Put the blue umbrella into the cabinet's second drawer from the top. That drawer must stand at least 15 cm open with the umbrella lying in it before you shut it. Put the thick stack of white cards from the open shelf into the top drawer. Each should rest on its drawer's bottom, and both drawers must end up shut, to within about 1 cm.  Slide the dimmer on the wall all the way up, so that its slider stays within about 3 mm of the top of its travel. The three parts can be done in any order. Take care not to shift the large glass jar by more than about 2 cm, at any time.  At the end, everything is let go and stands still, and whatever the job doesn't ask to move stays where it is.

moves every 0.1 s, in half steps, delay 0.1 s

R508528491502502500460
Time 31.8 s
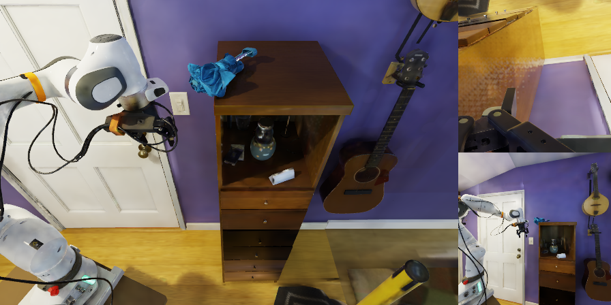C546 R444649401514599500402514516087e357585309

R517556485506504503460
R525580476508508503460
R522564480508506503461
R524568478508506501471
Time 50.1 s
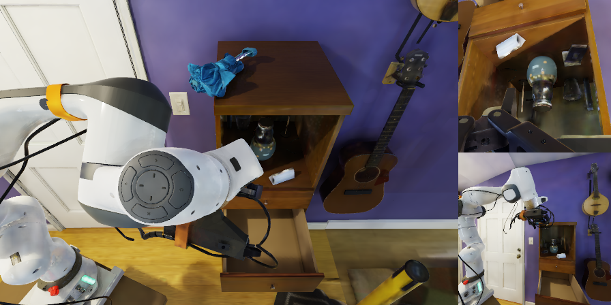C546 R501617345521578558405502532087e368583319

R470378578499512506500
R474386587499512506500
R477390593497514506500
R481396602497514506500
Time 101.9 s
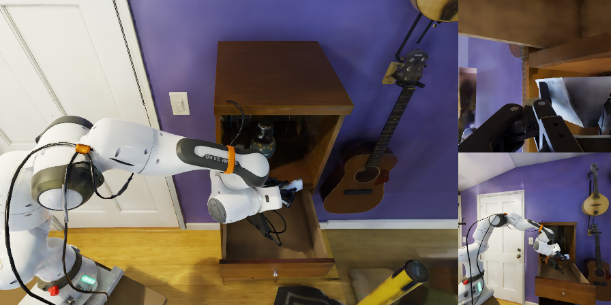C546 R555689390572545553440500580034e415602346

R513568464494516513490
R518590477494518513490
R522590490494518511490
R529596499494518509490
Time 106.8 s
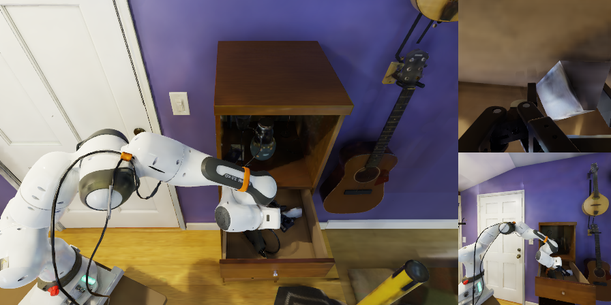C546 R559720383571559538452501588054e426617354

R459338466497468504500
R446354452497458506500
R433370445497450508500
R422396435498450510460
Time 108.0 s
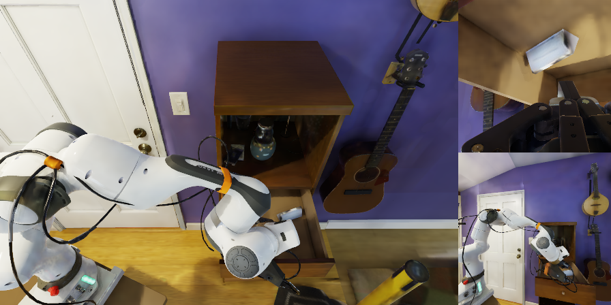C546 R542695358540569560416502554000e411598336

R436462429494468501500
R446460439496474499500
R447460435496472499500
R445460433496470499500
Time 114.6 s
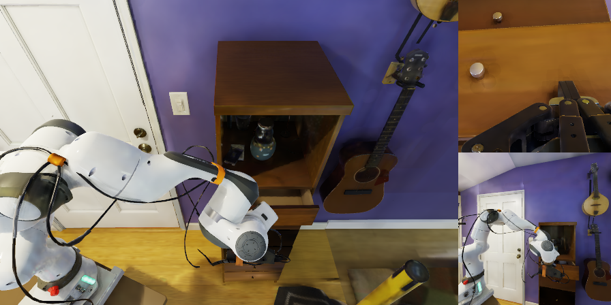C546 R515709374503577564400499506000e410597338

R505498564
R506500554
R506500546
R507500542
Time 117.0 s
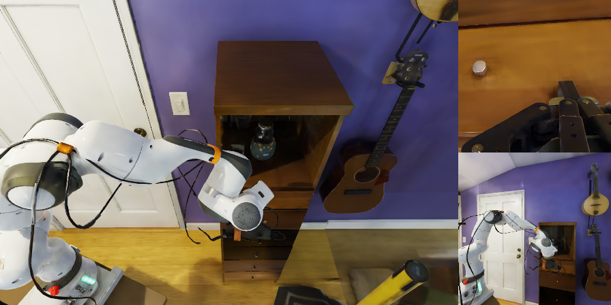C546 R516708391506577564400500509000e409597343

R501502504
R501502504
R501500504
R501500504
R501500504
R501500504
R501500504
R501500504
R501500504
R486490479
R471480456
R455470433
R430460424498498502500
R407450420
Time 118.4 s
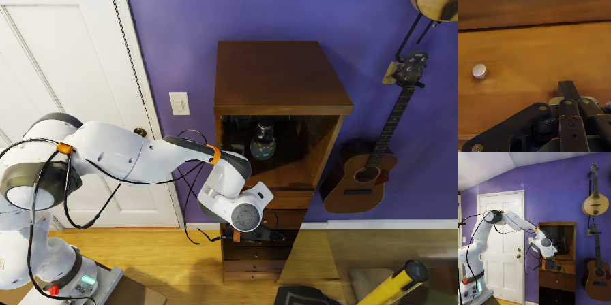C546 R515708390506577564400500509000e408596342

R392446425496494501500
R379448439492492501500
R371450452490492500500
R365454461490492500500
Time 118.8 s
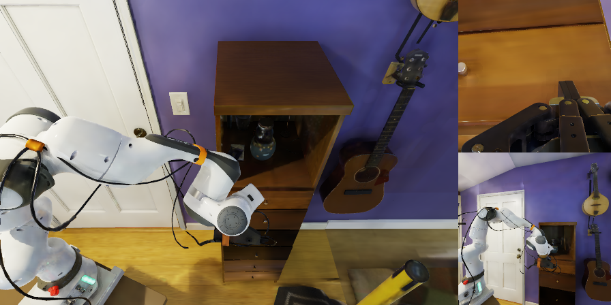C546 R505703384505577563400500509000e399591339

R388464465490494500500
R390466468488496500500
R390468470488498500500
R383466471486498499500
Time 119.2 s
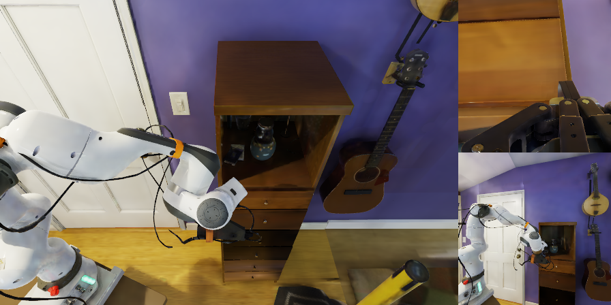C546 R492698384503579561400499505000e387586336

R404472470488500500500
R402470480490500500500
R401472488490498498500
R398474494490496498500
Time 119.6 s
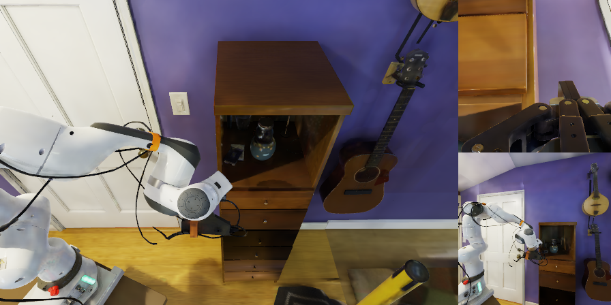C546 R482694385502581559400499505000e377583334

R397472506490496498500
R397470516492494499500
R405472519494494497500
R413476529496494497500
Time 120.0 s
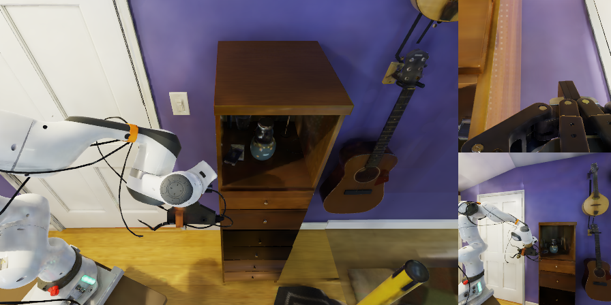C546 R469689391499581558400498501000e366582331

R421480534496494497500
R425482541498494498500
R434484549501494496500
R441486556503494496500
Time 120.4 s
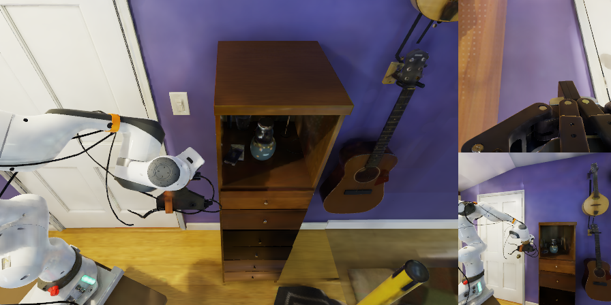C546 R459686401496581558400498496000e359582330

R449486556505496497500
R455488559504496499500
R460490562506498499500
R466490565506498499500
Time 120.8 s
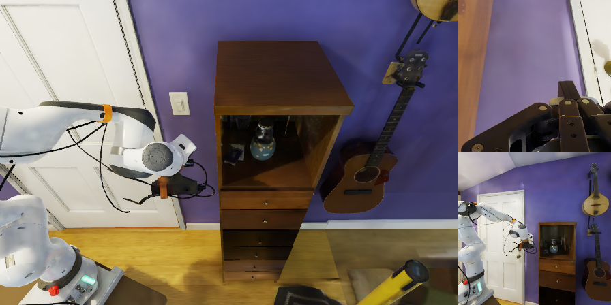C546 R452683413494579561400498492000e357582329

R475492571507500497500
R482494574504500499500
R490496579504500499500
R498500557
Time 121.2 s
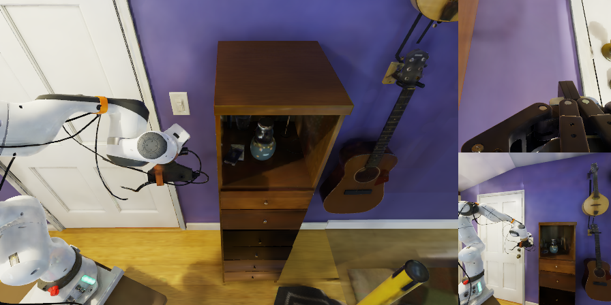C546 R446681426493577564400499490000e357582330

R505504560502500498500
R509504563504502499500
R511502575
R511504563504502499500
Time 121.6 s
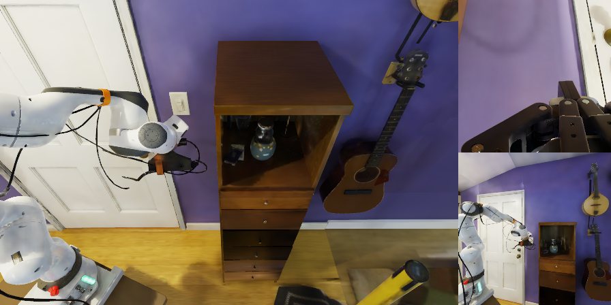C546 R444680438493575566401499490000e361582334

R512504567
R513504572504502501500
R514502580504502499500
R516502560
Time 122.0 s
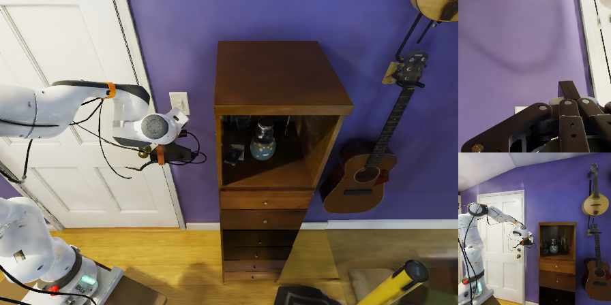C546 R443680450492573568401499490000e366582339

R517504564504502499500
R518502568
R519500575504502499500
R519502560
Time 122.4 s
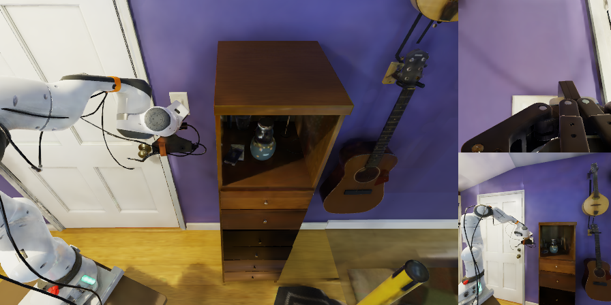C546 R442680462492571570401499489000e371583344

R521502555504502499500
R522502545
R523500539
R523500533503504496500
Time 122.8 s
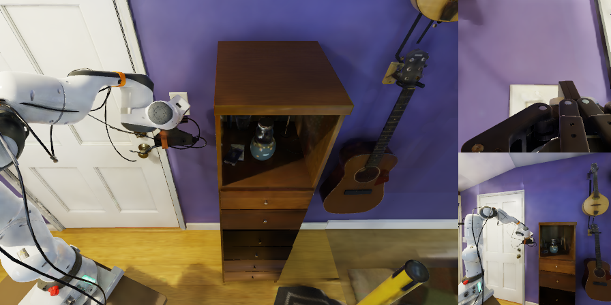C546 R441680472491570571401498489000e375584349

R522500524
R521500518
R522500512
R523498510
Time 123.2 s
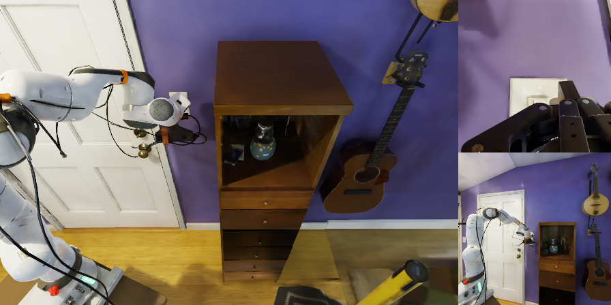C546 R441680477491569572401498489000e377585352

R523498510501502496500
R521498508
R522500504
R521500498
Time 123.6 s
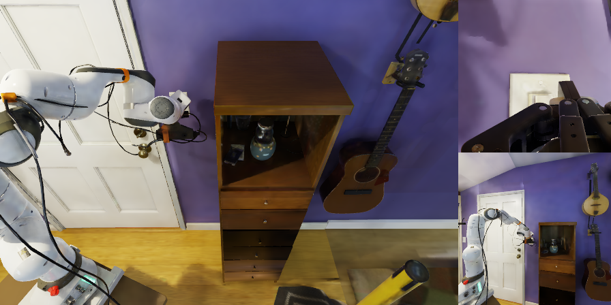C546 R441680480491568573401498489000e378586354

R522500492
R522500490
R523498488
R521498487
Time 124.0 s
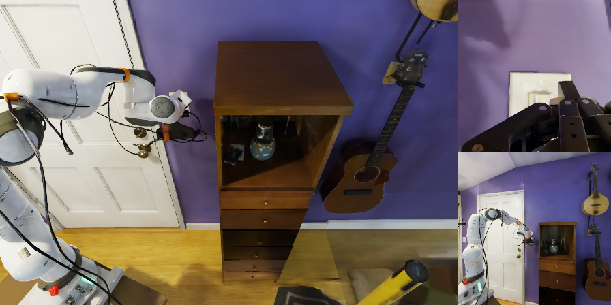C546 R441680481491568573401499489000e379586355

R518498489
R514500488
R510500490
R505500493
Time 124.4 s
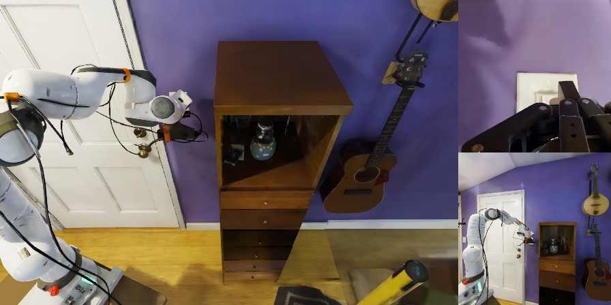C546 R443680480493568573400499491000e379586355

R501500494
hold
hold
hold
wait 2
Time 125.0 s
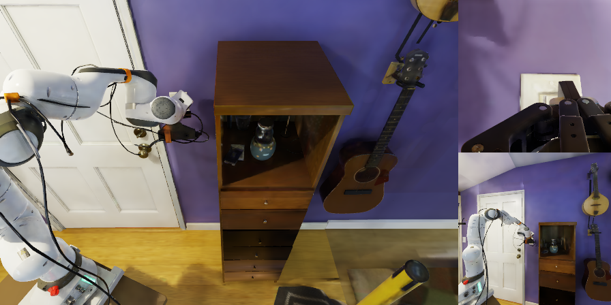C546 R444680480493568573400500491000e379586354

hold
hold
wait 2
R497510516515494505500
R498522534530488505500
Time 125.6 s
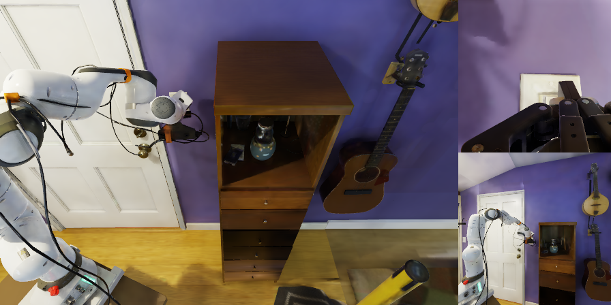C546 R444680480493568573400500491000e379586354

R502532547539484507500
R510540555541486508500
R517534554533490506500
R518524556528494505500
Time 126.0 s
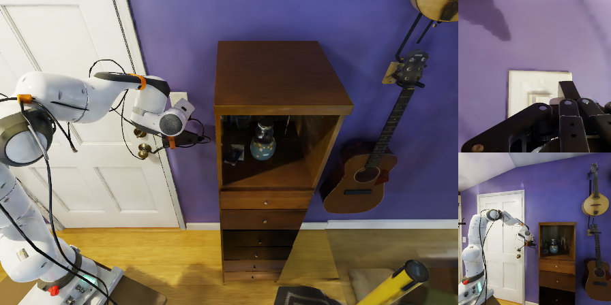C546 R442684483485555582402500482000e383588357

R516514556522496504500
R511508553518496503500
R510504545513498504500
R511504541511500504500
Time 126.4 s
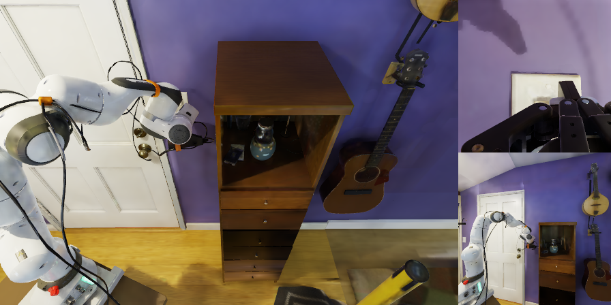C546 R443686488481548586402500478000e389591361

R509502538509502504500
R509502538508502503500
R507502538506504503500
R505502538506504503500
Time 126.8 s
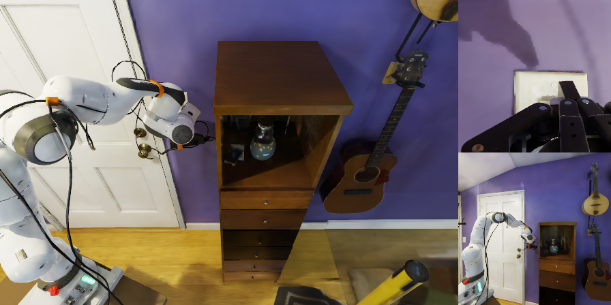C546 R443686491480546587403501477000e390593362

R502504533504504503500
R503506527
R504506523
R504506521
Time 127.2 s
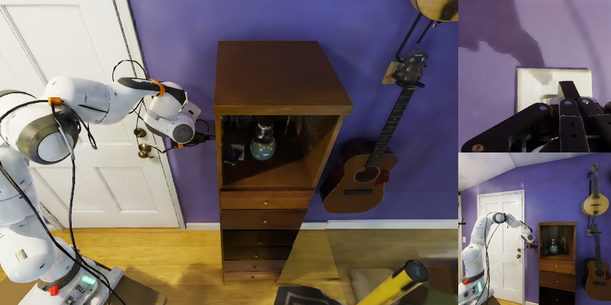C546 R443686492479545587403501477000e391593363

R502506521
R503508519
R503508515
R505506507
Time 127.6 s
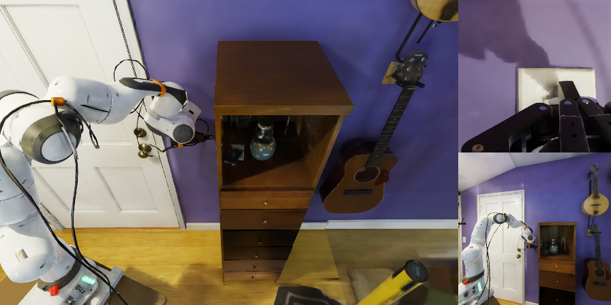C546 R443686494480544588403500478000e392594364

R504502503
hold
hold
hold
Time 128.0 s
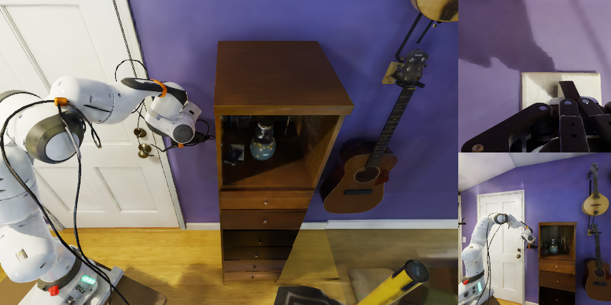C546 R444687495481544588402500479000e393595365

R498498498
R498498498
R498498498
R498498498
R498498498
R498498498
R496486497
R496476497
R494466497
R492458499
R490454498
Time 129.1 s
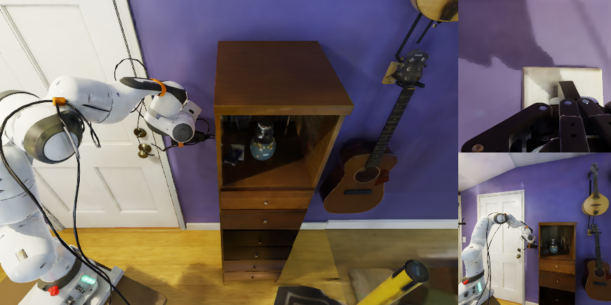C546 R445685495481544588402501479000e392594364

R486450497
R484450497
R482448499
R482460499
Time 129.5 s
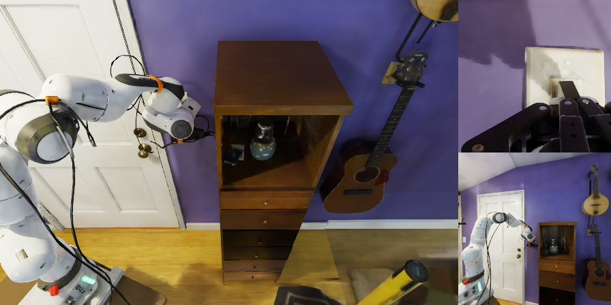C546 R445681495483544588402502480000e390593363

R482460501
R484460501501496504500
R484460501501496504500
R484460501501496504500
